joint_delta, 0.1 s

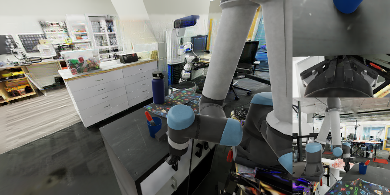R joints -170 -70 154 -177 -103 32, 278 130 -42, 8 -21 -97, -38 -91 17, 15. Camera 185 485 448, 47 -77 -44, -87 -48 -9

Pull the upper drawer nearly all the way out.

R513497510494499513497
